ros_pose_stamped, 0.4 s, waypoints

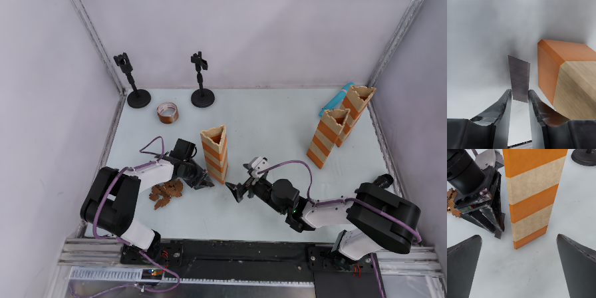R 231 26 145, 66 75 -6, 75 -66 1, 85. L 260 139 28, 32 -32 -89, 62 -65 45, 17. Camera -184 21 963, 53 6 -85, 4 -100 -4
right_pose: {position: {x: 0.2308, y: 0.0256, z: 0.1455}, orientation: {x: -0.660, y: -0.303, z: -0.626, w: 0.283}}
right_gripper: {position: 0.0851}
left_pose: {position: {x: 0.2605, y: 0.1390, z: 0.0277}, orientation: {x: 0.903, y: 0.362, z: 0.090, w: 0.211}}
left_gripper: {position: 0.0169}

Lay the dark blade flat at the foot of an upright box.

right_pose: {position: {x: 0.2309, y: 0.0256, z: 0.1456}, orientation: {x: -0.660, y: -0.302, z: -0.627, w: 0.284}}
right_gripper: {position: 0.0858}
left_pose: {position: {x: 0.2573, y: 0.1406, z: 0.0254}, orientation: {x: 0.905, y: 0.362, z: 0.087, w: 0.207}}
left_gripper: {position: 0.0105}
